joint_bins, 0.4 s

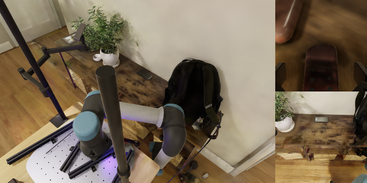R joints -236 11 87 -190 -44 -87, 522 -208 28, 61 39 -69, 53 -85 0, 85. Camera -146 -414 1378, 50 41 -76, 63 -78 0

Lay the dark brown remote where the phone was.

129 130 125 128 128 129 254
